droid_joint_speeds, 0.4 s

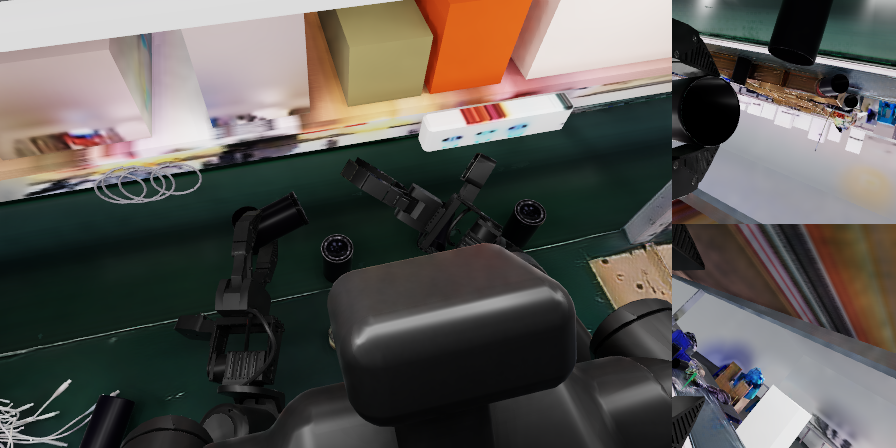R joints 10 -24 9 -130 -78 19 10, 452 -24 294, 64 73 24, 61 -30 -74, 108. L joints 29 24 -21 -140 109 -19 8, 424 123 188, 95 -32 -3, 12 26 96, 61. Camera -16 87 863, 52 -11 -85, -21 -98 0

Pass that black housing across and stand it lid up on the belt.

[-0.10, -0.04, 0.58, 0.15, -0.52, -0.40, -0.58, 0.00, 0.00, 0.00, 0.00, 0.00, 0.00, 0.00, 0.00, 0.82]
